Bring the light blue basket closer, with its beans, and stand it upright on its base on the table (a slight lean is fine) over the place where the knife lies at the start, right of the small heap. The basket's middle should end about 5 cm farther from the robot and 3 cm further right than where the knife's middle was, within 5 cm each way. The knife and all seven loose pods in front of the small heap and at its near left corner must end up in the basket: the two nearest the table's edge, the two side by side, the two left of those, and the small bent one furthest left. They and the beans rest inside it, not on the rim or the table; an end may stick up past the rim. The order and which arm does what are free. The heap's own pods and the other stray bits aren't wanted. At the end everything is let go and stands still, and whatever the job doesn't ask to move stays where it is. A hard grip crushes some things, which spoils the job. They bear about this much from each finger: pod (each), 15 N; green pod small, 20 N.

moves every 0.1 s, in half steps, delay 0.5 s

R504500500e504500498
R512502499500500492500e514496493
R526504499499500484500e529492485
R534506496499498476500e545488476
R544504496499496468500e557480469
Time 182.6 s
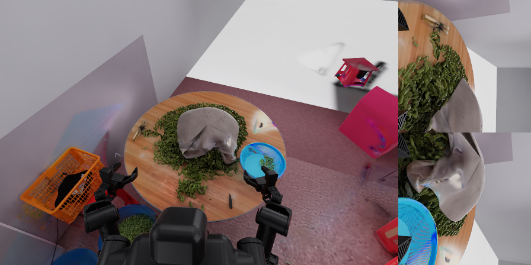C549 R567734390475527593597504525094e556761272 L403730394528525593596501471095e407761278

R552504496498496462500e569472467
R552502496498494456500e576464463
R550500496496488450500e584452462
R544496498496484446500e590440464
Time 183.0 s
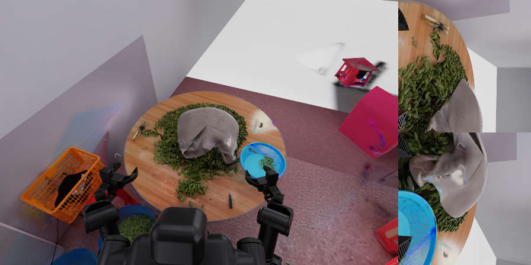C549 R571734390477529593597496525094e561759270 L403730394528525593596501471095e407761278

R534496500495480442500e591426468
R520498503493474440500e591414474
R506500504491466438500e589402486
R492506504489462436500e582392496
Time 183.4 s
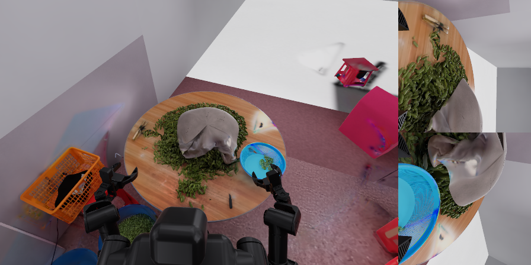C549 R580733389482535592590468530094e576752264 L403730394528525593596501471095e407761278

R478516505485458437500e575384511
R460526504483452439500e565380527
R448536498481446441500e552380540
R442548491479442443500e538382552
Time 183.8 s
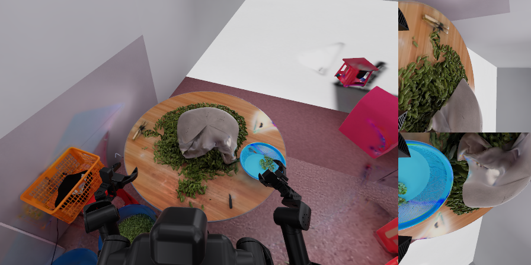C549 R586731390484543589567439542094e592739258 L403730394528525593596501471095e407761278

R435558483478440445500e525386567
R433568473474440449500e511392578
R432574463472438453500e500402586
R436578455472438457500e486416593
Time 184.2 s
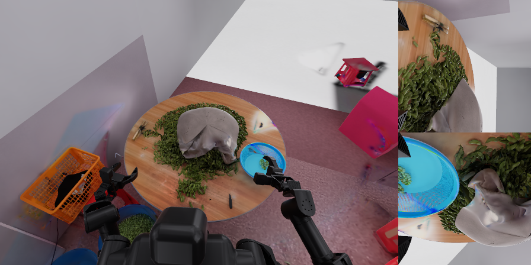C549 R578734391480561576509423564094e609712262 L403730394528525593596501471095e407761278

R442578449472440461500e476428593
R451572442472442463500e468440594
R457568440473444467500e462454592
R463562442473448471500e458466586
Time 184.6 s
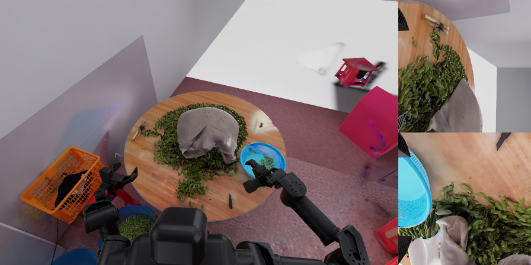C549 R564746387477581554451442566094e614690276 L403730394528525593596501471095e407761278

R469554443475454475500e455476578
R476546447479458479500e459484566
R484538455481464483500e462490554
R488528464485472487500e468494543
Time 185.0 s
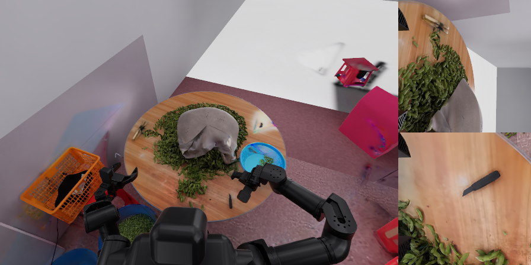C549 R551761375484595528414473543094e609675295 L403730394528525593596501471095e407761278

R493520476490482490500e477496529
R495510486494490494500e487500517
R500504494e494500506
hold
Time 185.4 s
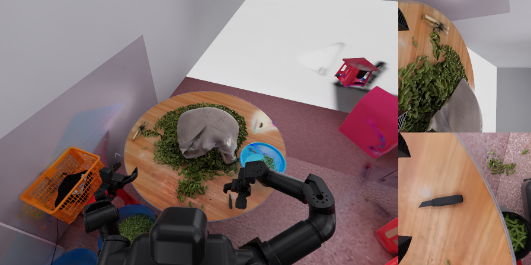C549 R545771364495600507401494514094e600670310 L403730394528525593596501471095e407761278

hold
hold
hold
R494520500500500500460
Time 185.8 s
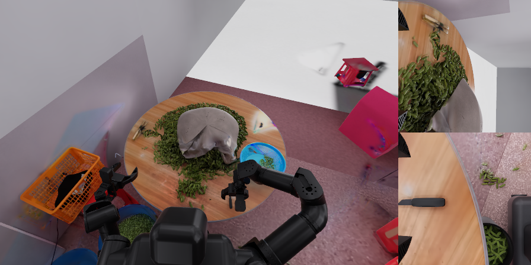C549 R544775359500600500400500503094e596669316 L403730394528525593596501471095e407761278

R488540501500500500460
R490542498498500500460
R492534498498500500462
R496518500500500500478
R498506500500500500488
hold
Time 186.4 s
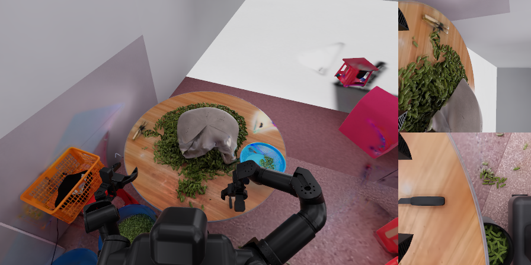C549 R543777359500600500400500503083e595670317 L403730394528525593596501471095e407761278

hold
hold
R500506500
R500512500
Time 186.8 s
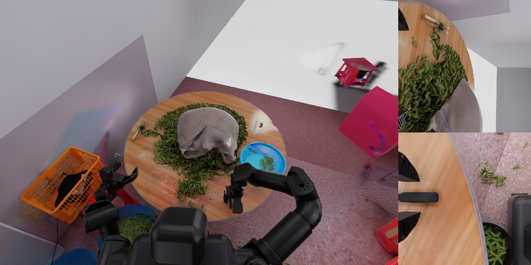C549 R542783359500600500400500502039e593672319 L403730394528525593596501471095e407761278

R500510500
R500510500
R502512500
R502516500
R502516500
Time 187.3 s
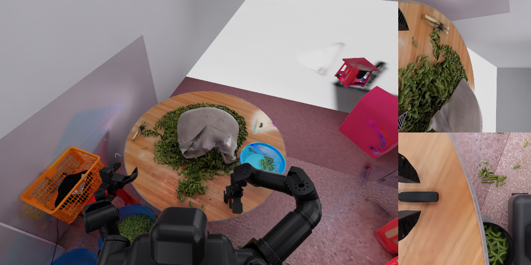C549 R541783359500600500400500503037e593672320 L403730394528525593596501471095e407761278

R502516498
R500500500
R500500500
R500500500
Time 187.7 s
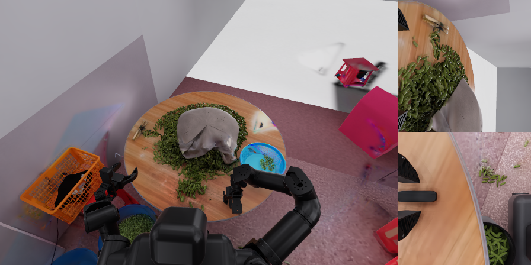C549 R541786359500600500400500503037e593673320 L403730394528525593596501471095e407761278

hold
hold
hold
R502496498500500500489
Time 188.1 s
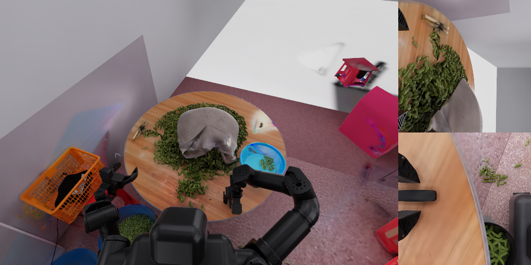C549 R541786360500600500400500502037e592674321 L403730394528525593596501471095e407761278

R502494498500500500489
R500494498500500500473
R500498498500500500478
R500498500500500500486
R500500500500500500494
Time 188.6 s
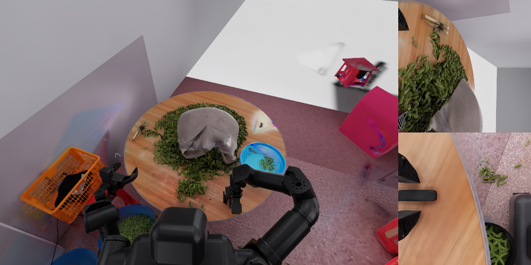C549 R541786360500600500400500503036e592674321 L403730394528525593596501471095e407761278

R500500500500500500494
R500500500500500500494
R515480511
R529460523
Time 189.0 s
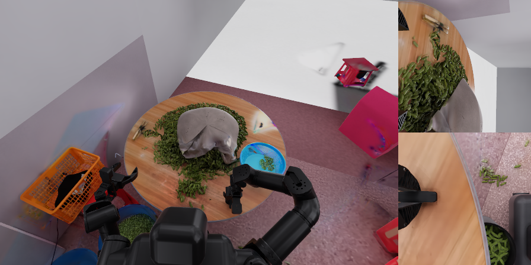C549 R541786359500600500400500503015e593673321 L403730394528525593596501471095e407761278

R548434544504500500490
R558420553504496498490
R569412565506488494490
R575410571508482492490
R588420580510476490490
R594432586511474487490
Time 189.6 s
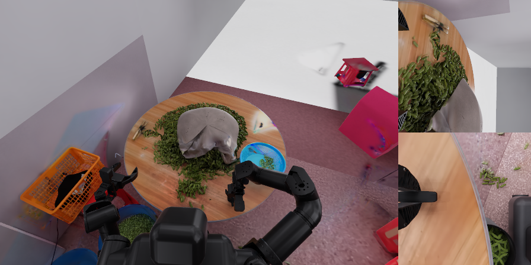C549 R544782361500600499400500502015e593672319 L403730394528525593596501471095e407761278

R596454588511474487490
R598472586509472488490
R598486584507472488490
R596492586508472490490
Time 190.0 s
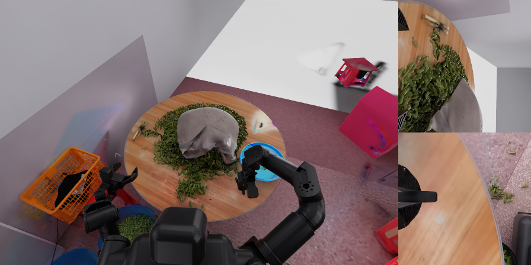C549 R560763374505600503401505490014e592665318 L403730394528525593596501471095e407761278

R587496576506478492490
R581498562504484492490e475500521
R562500543504490494490
R549498530502496494490
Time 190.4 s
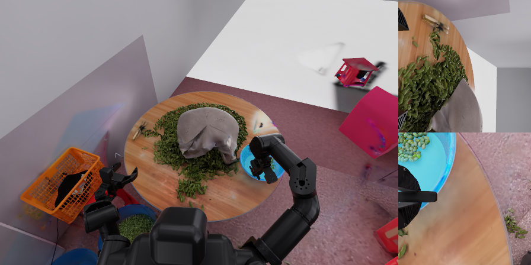C549 R581755392513598512406516470014e588664322 L403730394528525593596501471095e407761278

R525500517
R508502506
hold
hold
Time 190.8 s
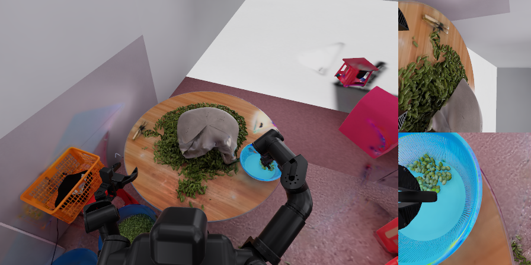C549 R598754406515597518413522456014e583666326 L403730394528525593596501471095e407761278

hold
R500528498
R498554494
R495586486
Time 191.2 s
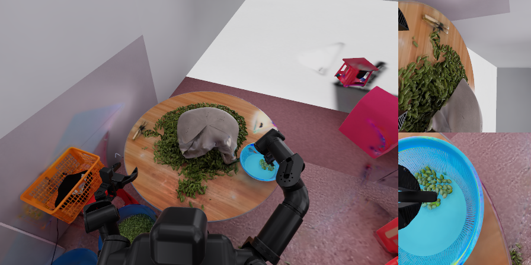C549 R602753409517597519414524456014e582667328 L403730394528525593596501471095e407761278

R493602486
R491602484
R493590486
R496562490
R498544492
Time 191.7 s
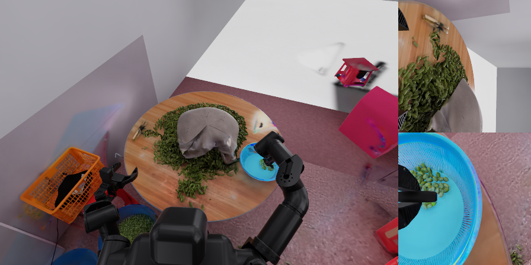C549 R603760409518596520414525456014e582670328 L403730394528525593596501471095e407761278

R498520498
R498506498
hold
hold
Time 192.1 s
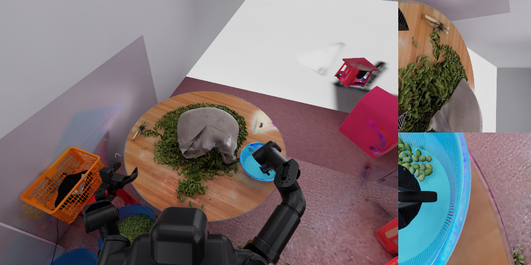C549 R602778407517597519414524455014e583678330 L403730394528525593596501471095e407761278

hold
hold
hold
hold
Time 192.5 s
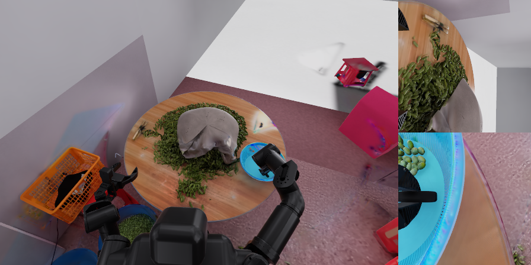C549 R601783406517597519414524455014e583681330 L403730394528525593596501471095e407761278

hold
R500498500500500500517
R500496500500500500517
R496472496500500500514
R492448494500500500506
R488420493
R483406489
R469396483508486492521
R453394476511474481521
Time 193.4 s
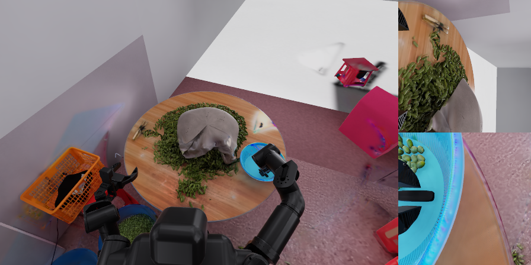C549 R601782405517597518414524455027e584680329 L403730394528525593596501471095e407761278

R420434465509466478515
R400474462511462475506
R406502460507468480500
R416508466505476484500e486486507
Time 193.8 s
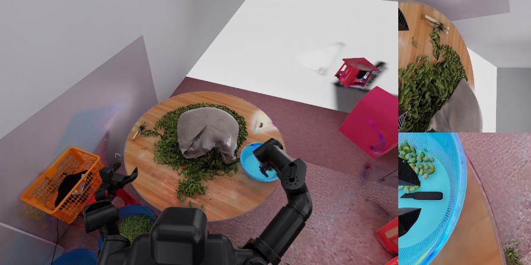C549 R599767402519596519415525455032e587671325 L403730394528525593596501471095e407761278

R439508477504484490500e482486511
R457504484504490494500
R480500495502496496500
R492500500
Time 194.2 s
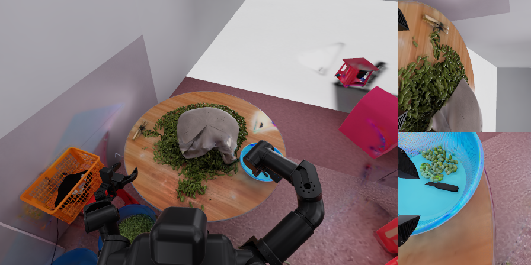C549 R584756395529591531432542440050e591663319 L403730394528525593596501471095e407761278

hold
R502498504
R500498504
R502498504
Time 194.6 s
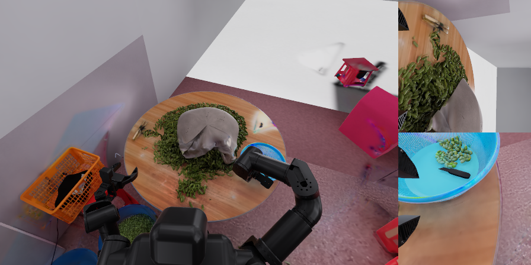C549 R572758390532588536442548435050e589662320 L403730394528525593596501471095e407761278

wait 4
R506520508
R513540513
R519558511
R519562513
R516550509
R512536505
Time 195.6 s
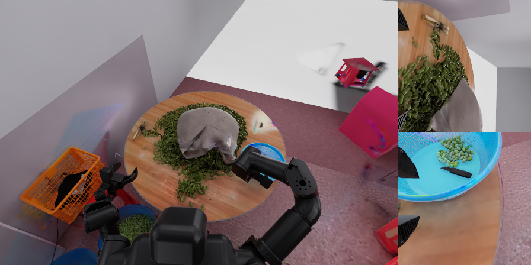C549 R572758390532587536442549434050e588662321 L403730394528525593596501471095e407761278

R504518504500500500460
R500506498500500500460
R500500500500500500460
R500500498500500500478
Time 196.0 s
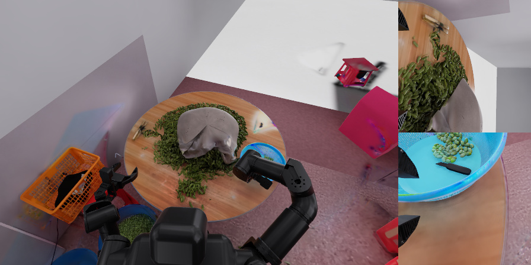C549 R575768394532587536442549434050e588667323 L403730394528525593596501471095e407761278

R500502498500500500490
R500502498500500500491
R498500498500500500491
R500480496
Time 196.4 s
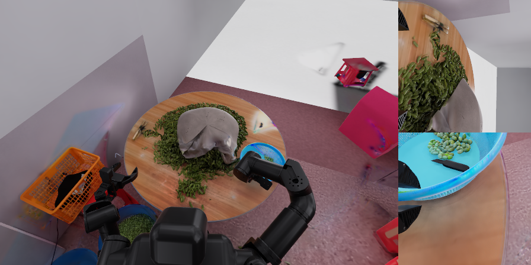C549 R576772394532587536442549435017e587669324 L403730394528525593596501471095e407761278

R500460494
R500446498
R498446498
R498466502
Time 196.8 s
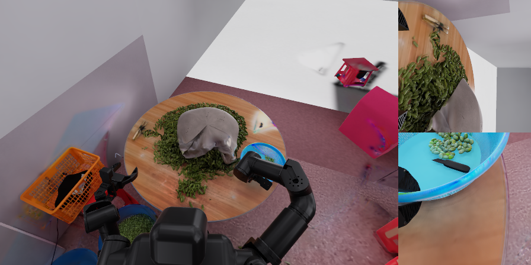C549 R576772394532587536442549435011e588668324 L403730394528525593596501471095e407761278

R498486504
hold
R500496502
R500496504
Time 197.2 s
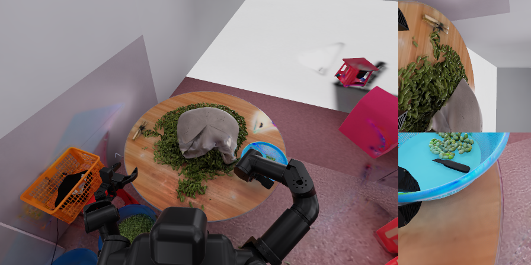C549 R576765392532588536442548434011e589665322 L403730394528525593596501471095e407761278

R502496504
R502496504
R500498502
hold
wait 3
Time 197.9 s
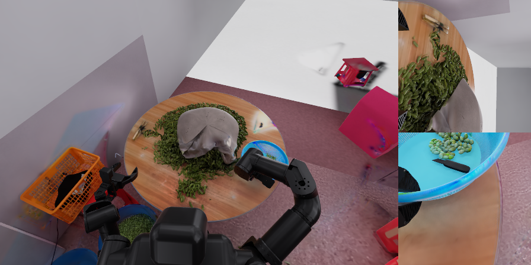C549 R576762392532588536442548434011e589664321 L403730394528525593596501471095e407761278

R491500486
R483498473
R470498459
R464496452
R451498436
R443496428
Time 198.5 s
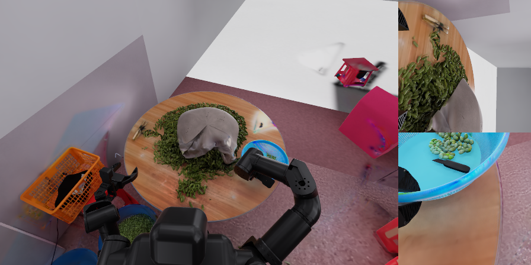C549 R576762392532587536442549435011e589664321 L403730394528525593596501471095e407761278

R433498423
R428500421
R419502424
R415502428
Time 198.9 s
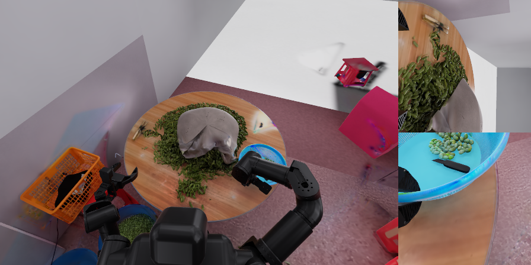C549 R570761383533587536442549435011e590663319 L403730394528525593596501471095e407761278

R411502438
R409504444
R422516453
R434528461
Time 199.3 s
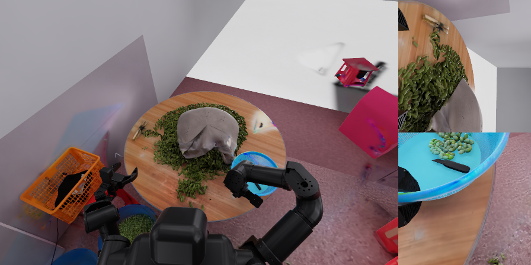C549 R557761369532587536441549435011e589661319 L403730394528525593596501471095e407761278

R459540474
R479548485
R496538494
R500528496
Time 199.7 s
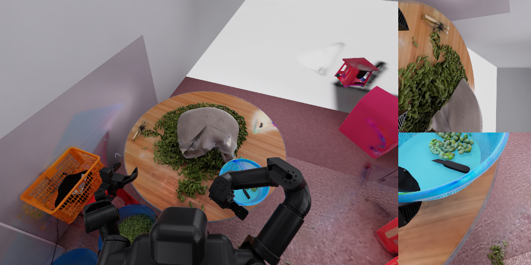C549 R537761355532587537442549435011e578658327 L403730394528525593596501471095e407761278

R500514500
R502506498
hold
hold
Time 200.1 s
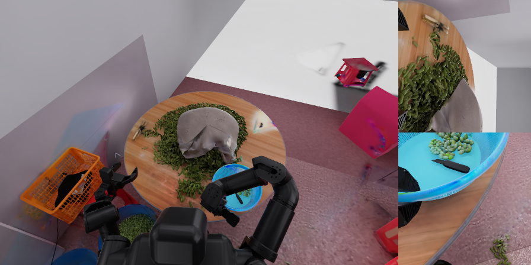C549 R529769351532587537442549435011e571662333 L403730394528525593596501471095e407761278

R502500500500500500531
R500498500500500500531
R492478490500500500525
R485458481500500500510
